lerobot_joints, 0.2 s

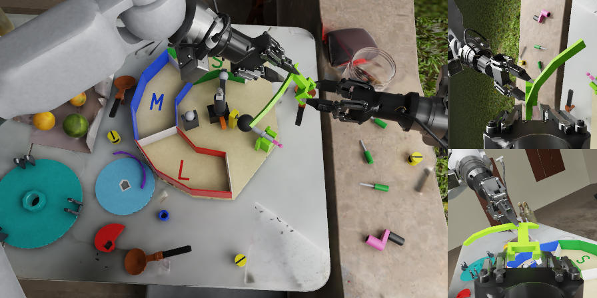R joints -108 -27 48 91 112 9 -63, 499 -178 255, 26 95 -16, 88 -30 -37, 52. L joints 138 60 -120 -85 -17 -29 49, 512 -134 291, 4 -76 -65, -9 65 -76, 27. Camera 122 -27 896, 37 1 -93, 4 -100 0
{"right_j1.pos": -107.7, "right_j2.pos": -27.1, "right_j3.pos": 48.1, "right_j4.pos": 91.0, "right_j5.pos": 111.8, "right_j6.pos": 8.6, "right_j7.pos": -62.6, "right_grip.pos": 59, "left_j1.pos": 137.5, "left_j2.pos": 59.9, "left_j3.pos": -119.9, "left_j4.pos": -85.2, "left_j5.pos": -17.2, "left_j6.pos": -28.9, "left_j7.pos": 48.8, "left_grip.pos": 31}

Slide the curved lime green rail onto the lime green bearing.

{"right_j1.pos": -107.7, "right_j2.pos": -27.1, "right_j3.pos": 48.1, "right_j4.pos": 91.0, "right_j5.pos": 111.8, "right_j6.pos": 8.6, "right_j7.pos": -62.6, "right_grip.pos": 12, "left_j1.pos": 137.9, "left_j2.pos": 60.9, "left_j3.pos": -119.8, "left_j4.pos": -84.8, "left_j5.pos": -16.6, "left_j6.pos": -28.4, "left_j7.pos": 48.3, "left_grip.pos": 31}
